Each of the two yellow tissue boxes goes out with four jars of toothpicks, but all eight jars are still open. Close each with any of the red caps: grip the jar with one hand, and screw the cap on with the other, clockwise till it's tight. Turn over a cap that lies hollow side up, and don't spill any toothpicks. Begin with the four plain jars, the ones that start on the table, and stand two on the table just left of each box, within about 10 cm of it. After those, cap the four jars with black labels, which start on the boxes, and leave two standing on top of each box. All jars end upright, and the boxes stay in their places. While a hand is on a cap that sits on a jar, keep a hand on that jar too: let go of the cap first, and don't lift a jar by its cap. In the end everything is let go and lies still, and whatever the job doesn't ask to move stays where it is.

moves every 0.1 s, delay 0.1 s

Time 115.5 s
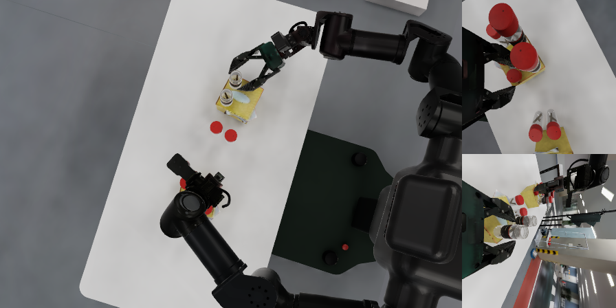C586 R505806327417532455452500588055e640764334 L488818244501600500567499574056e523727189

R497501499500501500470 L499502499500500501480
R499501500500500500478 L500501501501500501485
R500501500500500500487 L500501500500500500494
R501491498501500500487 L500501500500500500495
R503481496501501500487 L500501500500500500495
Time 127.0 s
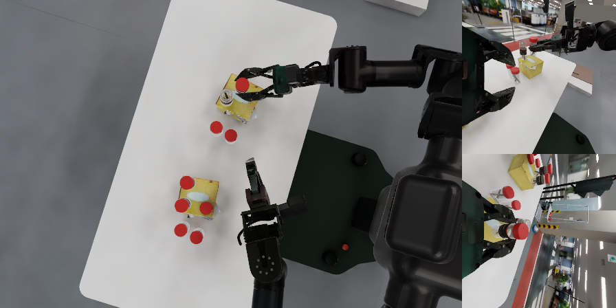C586 R507801324405532493490492599038e654769322 L522801264494568573529571436061e531726135

R490513519494501500490
R495514509497500500490
R497508502
R499504500
R499502500
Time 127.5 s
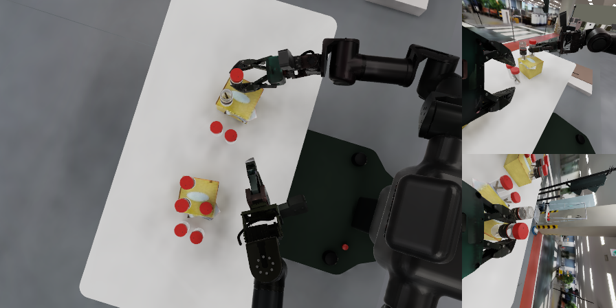C586 R503806330405531491490500600038e649771322 L522801264494568573529571436061e531726135

R500502500500500500518
R501502500500500499518
R509498501500500499515
R516492502500500500506
R522486504500502501500 L500495494
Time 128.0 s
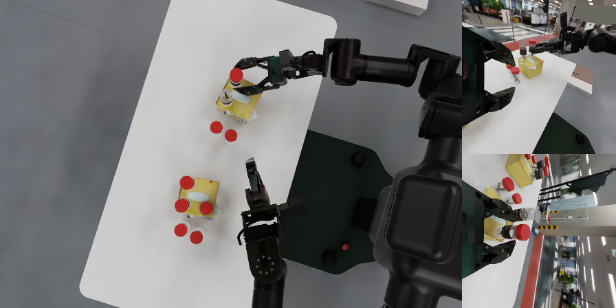C586 R506806330406532491490500600054e651771321 L522801264494568573529571436061e531726135

R525483504500503501500 L499490488
R518474503500507500500 L491491483495498499493
R510466504501511500500 L485494481492497499493
R503470500501507501500 L486493489495498500495
R499475496500510501500e498510486 L481499488492497499500
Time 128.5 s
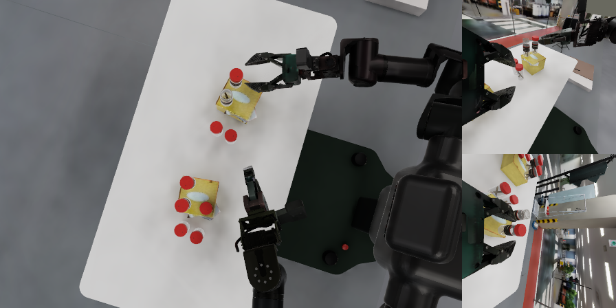C586 R514795331405532501501500600055e660768319 L521799257495574567532565431057e532723132

R497471495500516500500e491518479 L475503483488495498500
R492473482500517502500 L469502482487494499500
R489483475500516502500 L470503482486495499500
R488495469499516501500 L469503482486495498500
R487494470499516501500 L469502482486495498500e493498513
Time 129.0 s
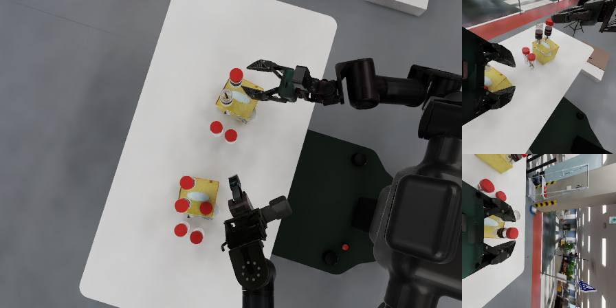C586 R513787327410532530532499595055e654777307 L510802247495588547540545420056e530719136

R488501469499516501500 L469502481486494499500e493499514
R488503474499516501500 L470503482487494498500
R491516477498516500500 L471504481486495498500
R493519483499515500500e478505484 L471504482487495498500
R495516487499509499500e485501503 L482502490492497499500
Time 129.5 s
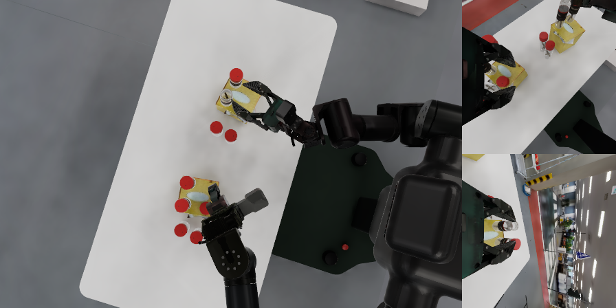C586 R508790316424532557561500580055e639786289 L496805237497598522548520415056e526717144

R495512492501507500500 L484501491494497500500
R497511495501509500500 L485502490493497499500
R497515492499507499500 L485502490493497499500
R497509495500506500500e486500507 L488501492494498499500
R499506497500505500500e488499517 L491500495496498500500
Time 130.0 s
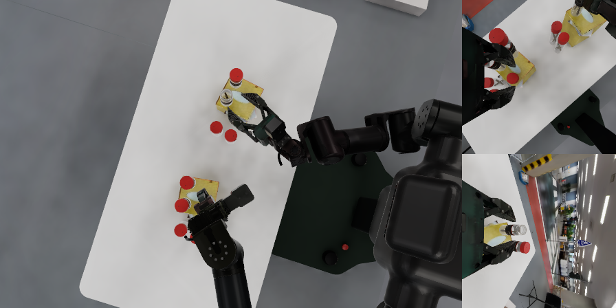C586 R507797312434533568572500569055e633787285 L490806232499600508553508415056e523716150

R497504498501503500500 L492500496498498500500
R498505498500503500500 L492501495497499500500
R499506497500504500500 L492501495497499500500
R499505497500504500500e489499505 L492500496497499500500
R498505497500504499500e488499508 L491500495497498500500
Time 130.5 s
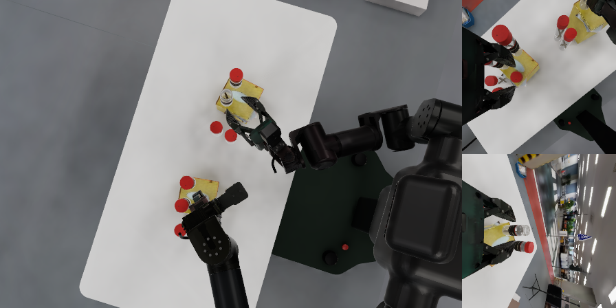C586 R507800311439533573577501564055e628787287 L487807229500600503554502416056e522715154

R498502500 L493499497
L496499498
L498499499
hold
L498499500
L498499500
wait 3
R493504508 L500510500
R486509516 L500520500
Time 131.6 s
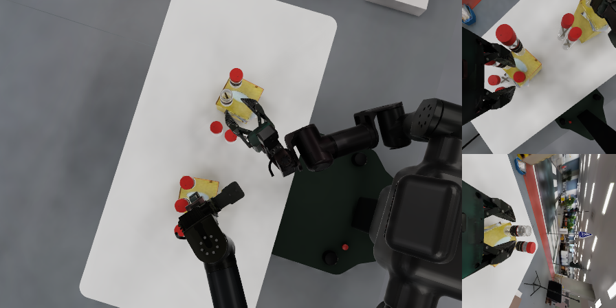C586 R506802311442533574578500562055e625786289 L485807229500600501555501417056e522715155

R483510522 L501526499
R484510523 L501526499
R488507518e488496517 L501519499
R493505513e491496518 L502513499
R496501507501500500469 L501506501499501500480
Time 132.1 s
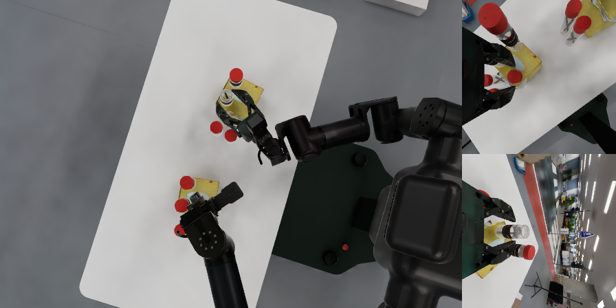C586 R499806319442533574579500562055e620785293 L485817228500600501556501417056e522720157

R498501502501500500469 L501503501499501500480
R499500501501500500477 L501502501500500500485
R500500501500500500486e499499505 L501501499500500500494
R500500501500500500486e499498507 L502493499501500500495
R500500501501500500486 L503485500502500500495
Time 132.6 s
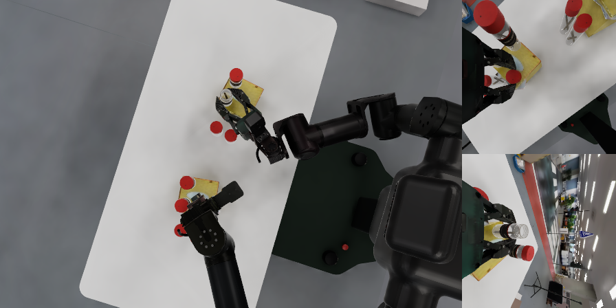C586 R498807320442533574579500561039e618785295 L485818228500600500555500417041e522720156

L509475503507499499505
L516471506512499499500
R501494499 L522472506515499500500
R501486498501499500490 L526473507517499499500
R500487498e499498509 L518483505510500499500e512505474
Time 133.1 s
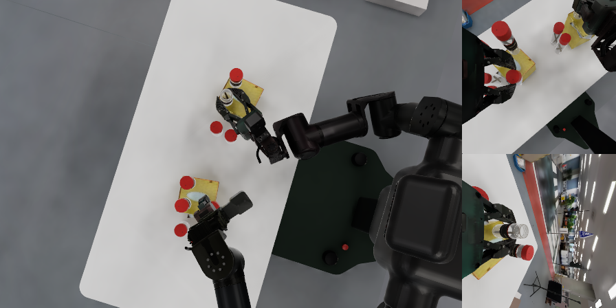C586 R498805320442533575579499562039e619784296 L492807230501598518557515419041e526717144

R503490491504496499490 L518483504510500500500e514506475
R506491483508492497490 L525478507516500499500
R505493487505494499490 L517484503511499499500
R507498484507493498490 L518484504510500499500
R510499477511490497490 L524478506515500499500
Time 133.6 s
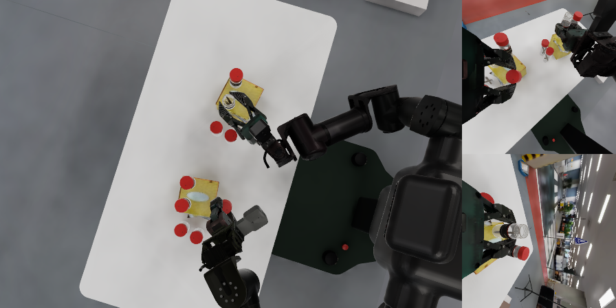C586 R500801315436528572573491568039e621784301 L501798232502592538558530424041e534718129

R507501481507492497490e512501500 L517484502511499499500
R507501481507492497490e513501499 L519484503511499499500
R510498478510490497490 L524478506515499499500
R508501482507493498490 L518485503510500499500
R508500481507492498490 L514489503507500500500
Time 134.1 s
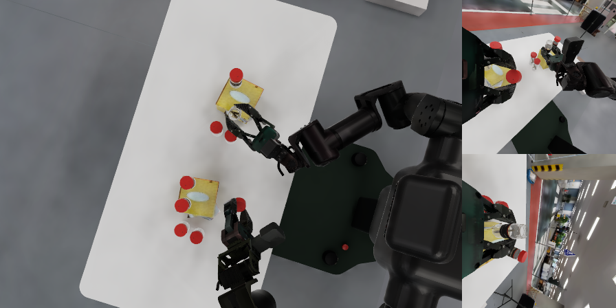C586 R504801305427520565561475576039e627783303 L511788234502581559560546434041e543718118

R510499475511489496490 L515485504509500500500
R512501471513487495490e513498505 L513494509507497497500
R512500469512487496490e512498504 L508505514504493495500
R513505471512488496490 L511511521503490492500
R511507472513488496490 L513513525503489491500
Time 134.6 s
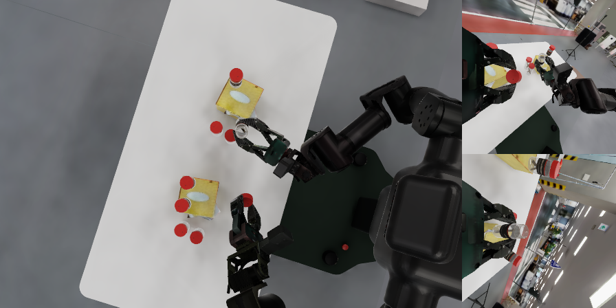C586 R509801292416513553543455579039e631782307 L516786239500574568567550445041e546719116

R510512474512487495490 L514514527503489491500
R510515475512487496490 L513514526503488491500
R506510487508493498490 L509508516502494494500e493514510
R505511488506494497490 L508506514502495495500e495514509
R505509487508492498490 L505507516502492495500
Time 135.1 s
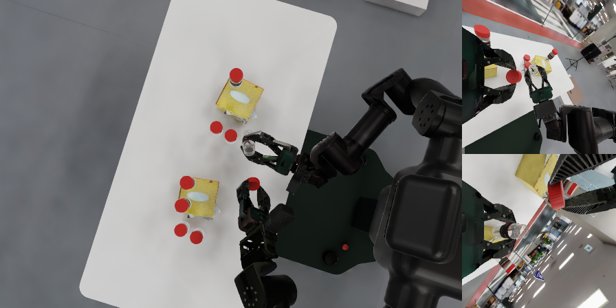C586 R514806281409510539525438575039e632780312 L521792250497570571582542462041e540725123

R506511486508492497490 L508508516502494495500
R504508492504496498490 L506504510501497497500
R502502493503497499490 L503504507501498498500
R502501492503497499490 L501504508501497498500
R502501492502497500490 L502505508500497498500
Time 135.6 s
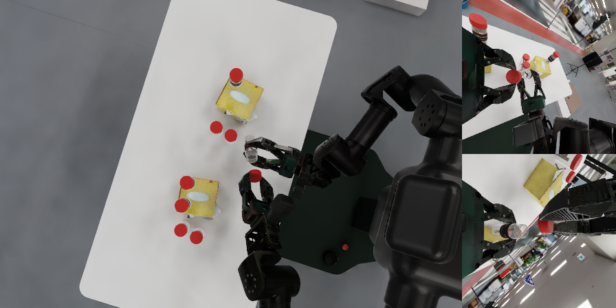C586 R516810276406510532516430570039e631779314 L523796256495569573588538470041e537729127

R502500493502498500490 L501504507501498499500
R502501494502498499490 L501503506501498499500
R501500496 L501503504
R500497495 L501502505
R500495494 L499504505
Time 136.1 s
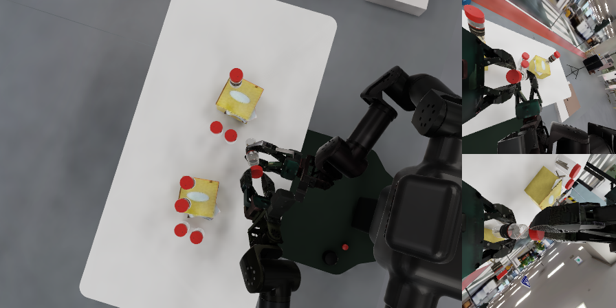C586 R516811274405510529513428568039e631779314 L524798258495568573589536473041e536731130

R500496495 L499502503
R500497498
hold
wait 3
L498504505
L497507508499501499500
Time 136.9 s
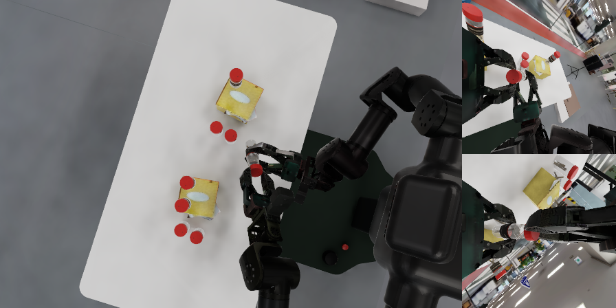C586 R516809272405510529513428569039e631779314 L523798260494568573589536473041e535732131

L498507508
L498505506
L500505506
L501504504
L500503503
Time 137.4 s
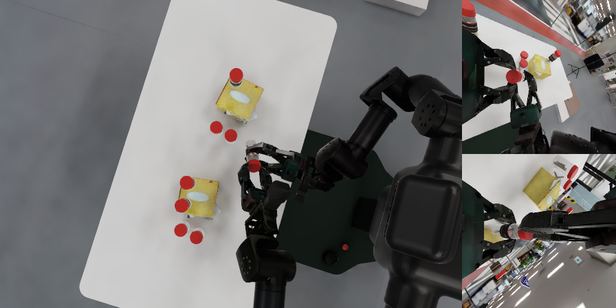C586 R517809272405510529513428569039e631779314 L522801263496569572590535472041e533733135

L500503503
R500500499 L499503502499516517500
R500499499 L499501501498533535500
R500499497 L500501499497538540500
R500499497 L500501499497537540500
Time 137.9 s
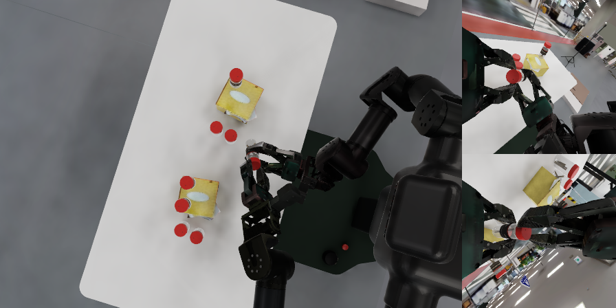C586 R517809273405510529513428568039e631779314 L522802265496569573560560447041e532731136

R500499497 L499501499497537540500e497489501
R500499497 L499501499497538540500e496490503
R500500498 L499500499497538539500
L499500499497537540500
L499500500497537540500
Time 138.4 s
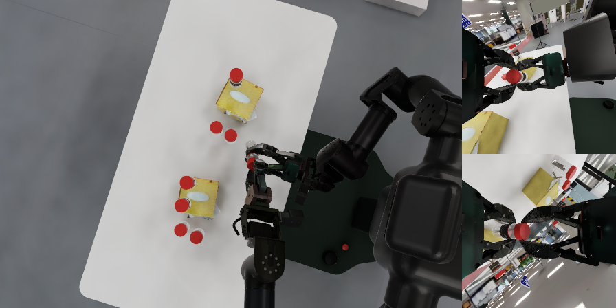C586 R517808272405510529513429569039e630779314 L522802265495568573462566435041e529724138

L500500500497538540500
L499499500498521522500e497495504
L499499499499505505500e501502499
hold
hold
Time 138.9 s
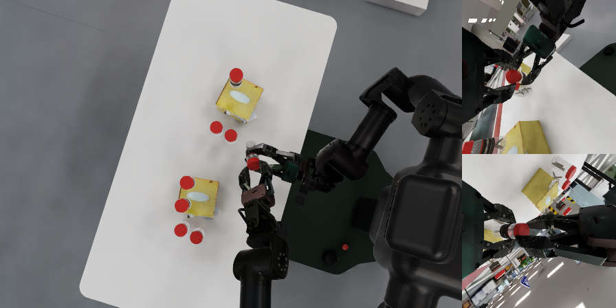C586 R516808271405510529513429569039e630779314 L522802265496569572417538459041e527719141

hold
R500500500 L500499500499512513500
L500499500498524526500
L500499500498528530500
L501499500498529530500
L501500500499516517500
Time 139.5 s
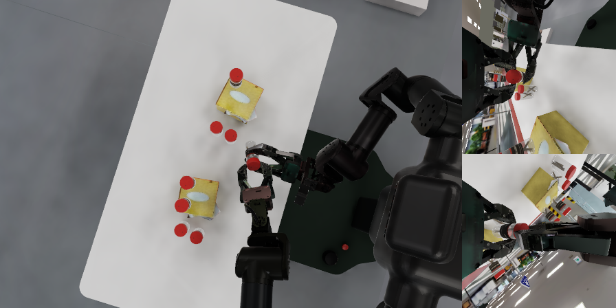C586 R516808271405510529513429569039e630779313 L522802265496568573401504490041e526716142

L501501500499504504500e500502500
hold
hold
hold
hold
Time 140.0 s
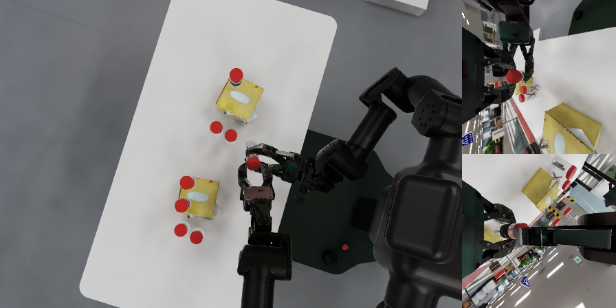C586 R516808272405510529513428569039e630779313 L522802265496569572400494499041e526715143

L501500499500500500522
L500499498500500500522
L500499498500500500517
L501498498500500500507
R500504506 L501493491
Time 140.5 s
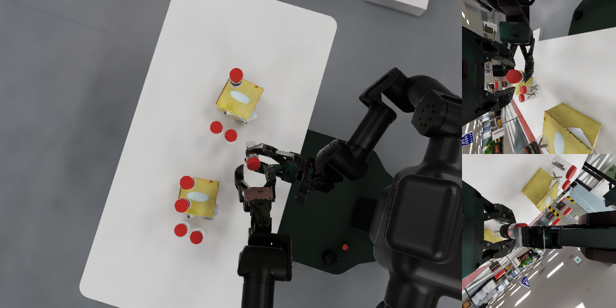C586 R516808272405510529513428569039e631779314 L522801264496569573400494499061e527715141

R499508513498499500490 L500488484
R498505521493500499490 L496489477
R496498527489501499490 L494492472
R494489527485500500490 L492496468
R494485528483500500490 L491498467
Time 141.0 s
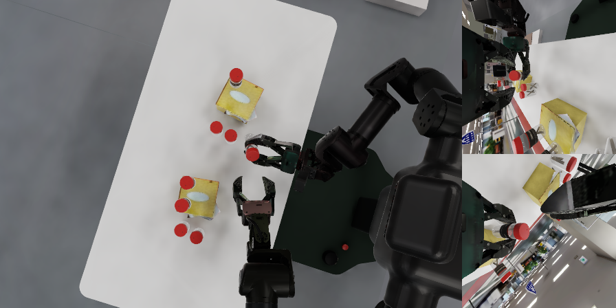C586 R515810279405515526512438578039e634775320 L521797254496569573400495499062e532713131

R494484526485501500490 L490493467
R494486523487501500490 L490487468
R496489518489500500490 L491487474
R496490518490500500490 L491486475e524503478
R496491517489500500490 L491482473e526504477
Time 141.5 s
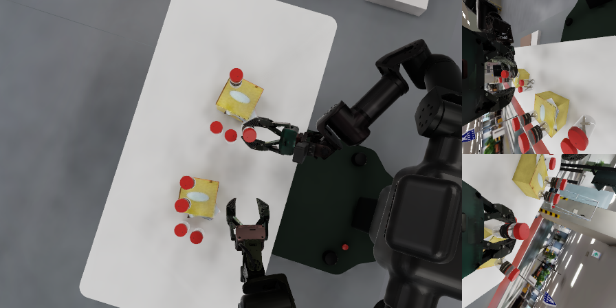C586 R513805291405523521511460591039e639768329 L516792238496569572400495499062e544711118

R496490519489500500490e511490508 L489479472
R498493513493500500490e508495504 L493487483
R497495514493501500490 L492486482
R496497515490500499490 L493482475
R495495520490501500490 L488479471
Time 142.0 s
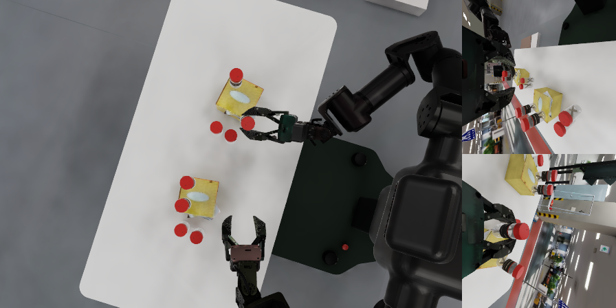C586 R512802297405527516510478597039e643763333 L513785225497569572400495500062e555713109

R497497514494501500490 L492486483
R497501517491500500490 L492487484
R496503523486500499490 L492484477
R496509524491501499490 L492489484
R497512514495501500490 L495496495
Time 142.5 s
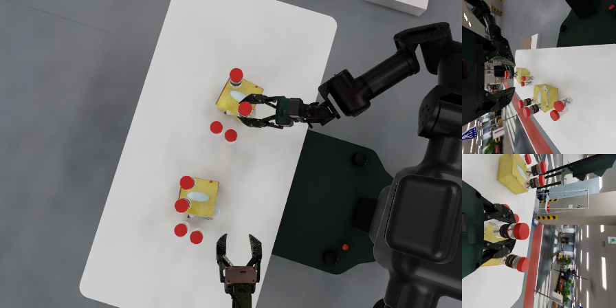C586 R510802306405531511510497599039e645759337 L509777215497569573400495500062e564714104

R500514506
R500509502
R499504500
R500502499
R500500499500499500517
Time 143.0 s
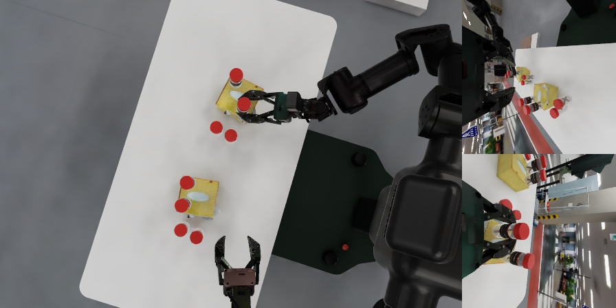C586 R509806309406532511511500599039e646759336 L509777214496569573400495499062e565714103

R501500499500499500517
R507493500500500500514
R512486499500500500506
R517477498
R520472497
